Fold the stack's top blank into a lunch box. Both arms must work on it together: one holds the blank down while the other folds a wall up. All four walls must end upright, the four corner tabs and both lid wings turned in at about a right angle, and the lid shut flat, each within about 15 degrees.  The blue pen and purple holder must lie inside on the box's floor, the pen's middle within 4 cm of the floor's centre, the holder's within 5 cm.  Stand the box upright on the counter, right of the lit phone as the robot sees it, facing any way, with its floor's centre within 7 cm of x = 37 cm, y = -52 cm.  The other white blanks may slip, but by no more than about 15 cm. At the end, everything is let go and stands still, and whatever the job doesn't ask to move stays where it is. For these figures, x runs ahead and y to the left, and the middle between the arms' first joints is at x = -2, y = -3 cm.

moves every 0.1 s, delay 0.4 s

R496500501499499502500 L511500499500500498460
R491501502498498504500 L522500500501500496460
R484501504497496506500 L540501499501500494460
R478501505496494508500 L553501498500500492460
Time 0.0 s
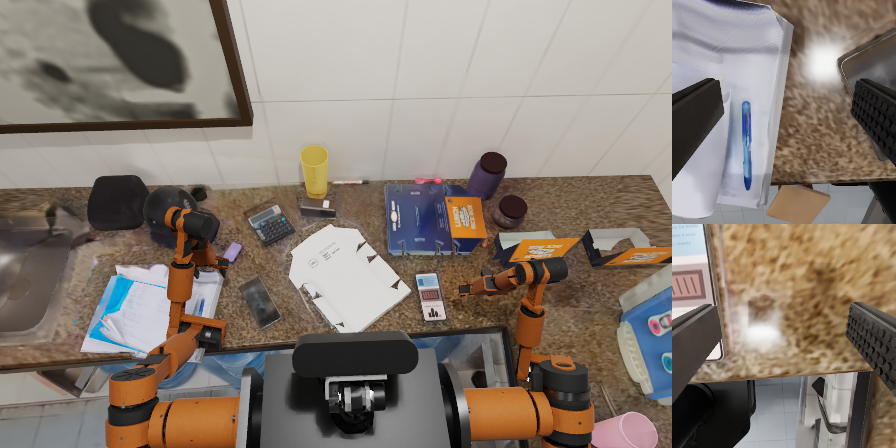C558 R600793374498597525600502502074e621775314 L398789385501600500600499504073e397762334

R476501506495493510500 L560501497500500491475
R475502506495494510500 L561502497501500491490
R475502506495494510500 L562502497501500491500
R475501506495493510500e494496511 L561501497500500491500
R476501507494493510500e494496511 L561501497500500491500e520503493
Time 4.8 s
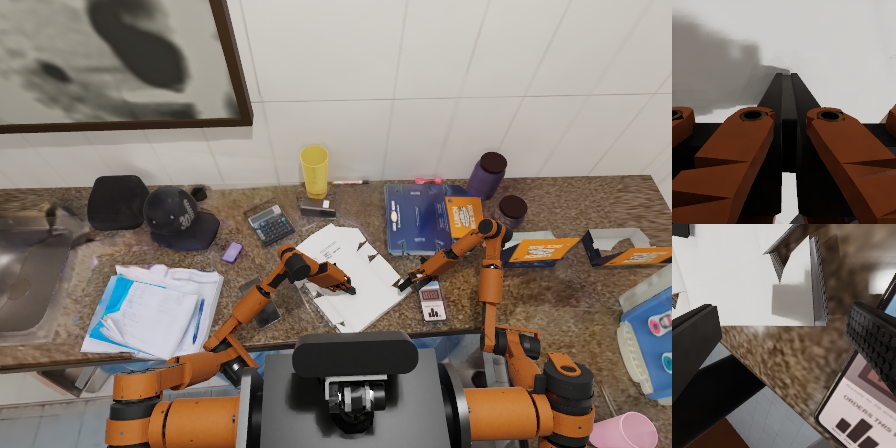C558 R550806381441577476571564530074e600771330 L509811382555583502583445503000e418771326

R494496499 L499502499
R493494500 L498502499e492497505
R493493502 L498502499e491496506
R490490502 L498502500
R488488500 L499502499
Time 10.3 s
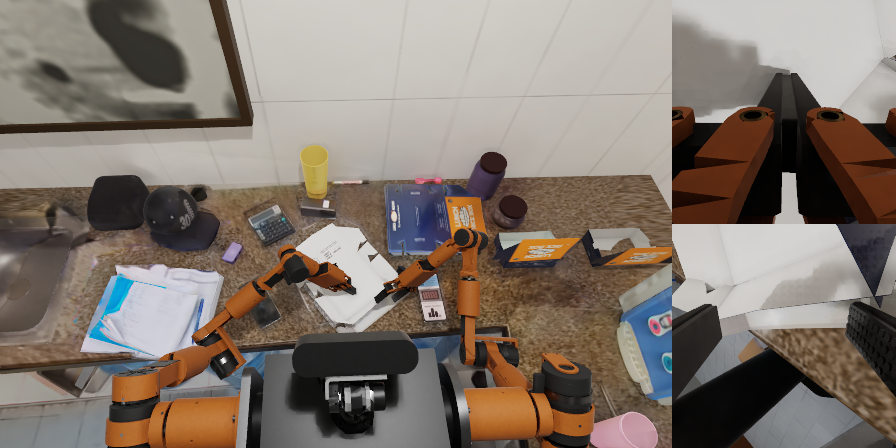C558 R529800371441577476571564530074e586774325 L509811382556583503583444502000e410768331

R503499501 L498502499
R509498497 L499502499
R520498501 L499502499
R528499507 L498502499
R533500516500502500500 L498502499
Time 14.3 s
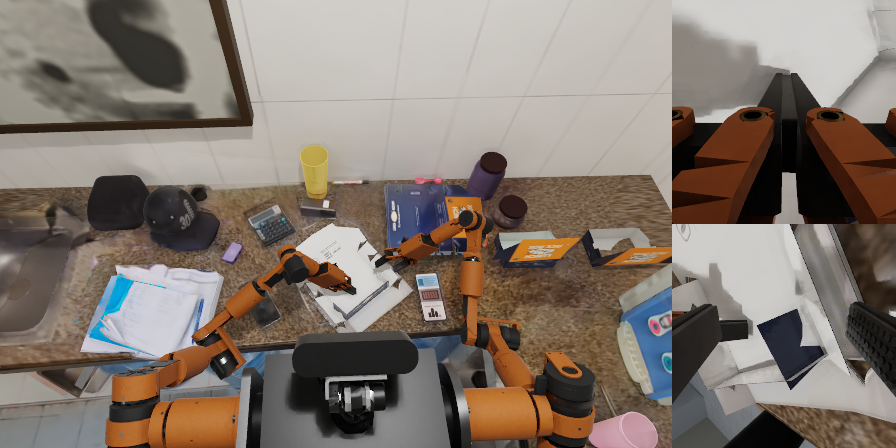C558 R531799397440579494578561514074e587769333 L509811382556583503583444502000e410768331

R496505494518490485500 L499499499
R496505495518490485500 L500497499
R496506495517490486500 L501491499
R497506495517490486500 L502486500
R498504496513492489500 L502488500
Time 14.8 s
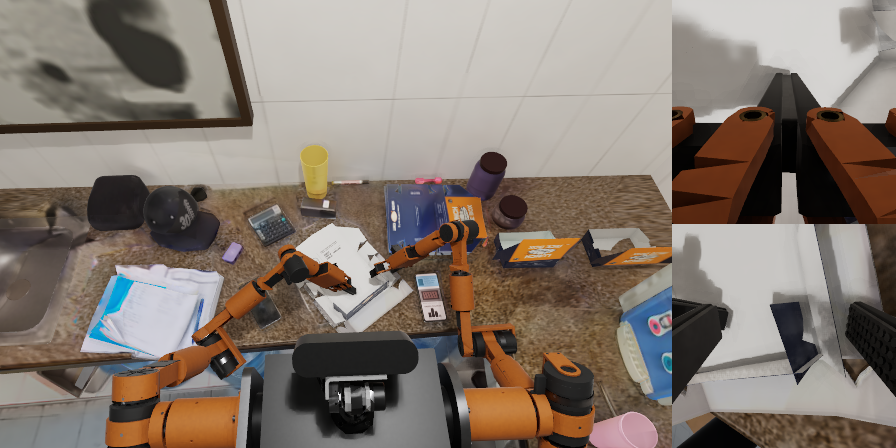C558 R529801393460591512585532543074e586773328 L509811382555583502583445502000e411768331

R498503497508495492500 L501491500
R499502499504498496500 L500496500
hold
hold
hold
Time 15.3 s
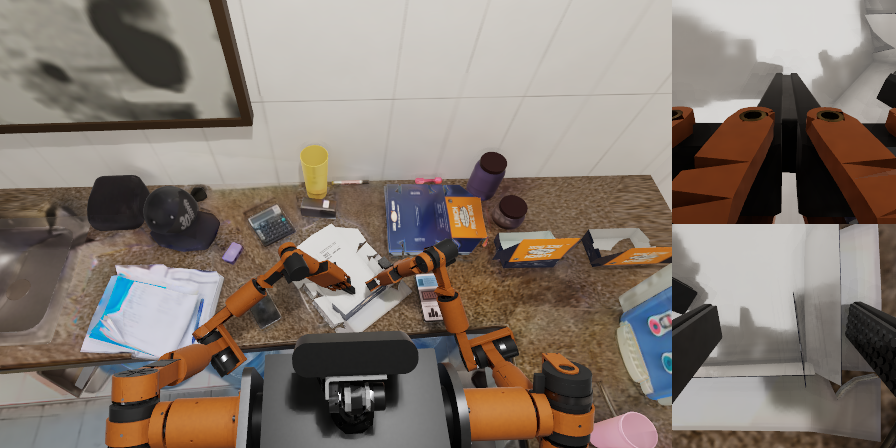C558 R528803391476592531580501560074e588776322 L508808381554584502584446503000e411767332

hold
R502500501500500500460 L496490500501500500540
R503500502500500500460 L491481500501501500540
R505502503500500500460 L480473504502503501540
R506503504500500500460 L470469508503504503540
R507503505500500500473 L458478514506508505526
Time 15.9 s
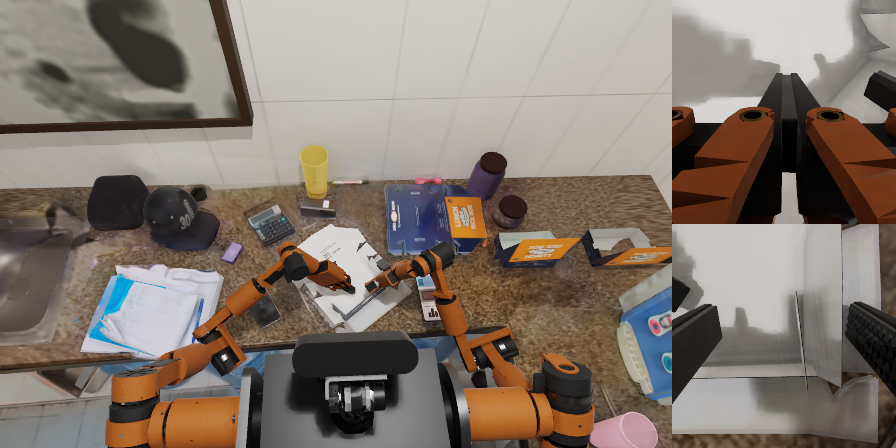C558 R527804391476592532580499560066e588777322 L508806381554584502584446503006e410765334

R507502505500500500486 L450488518508512506515
R505502503 L445494521509513507500
R503502502 L444496522509513507500
R502501501 L443498522509513507500e467486504
L443498522510513507500e468487502
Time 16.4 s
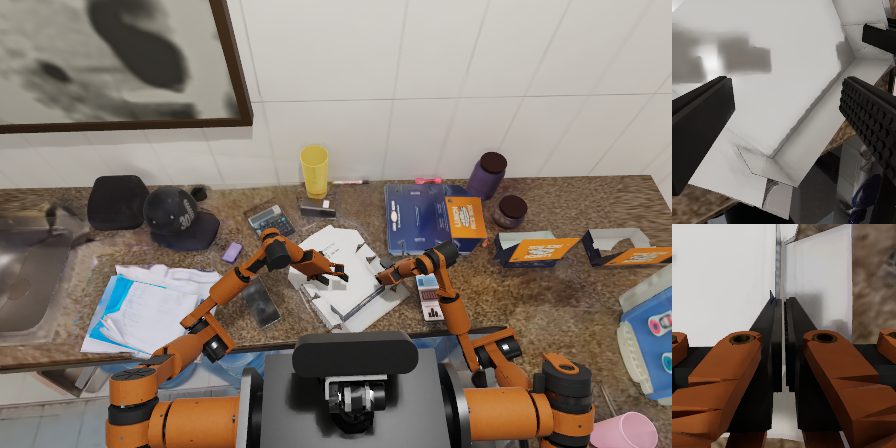C558 R530804393476591533580499560002e590777322 L491794385549587502587452488065e400759339

L444498522509512506500
L443499522508512506500
L443500522508512506500
L443501522508511506500
L444502522508510506500
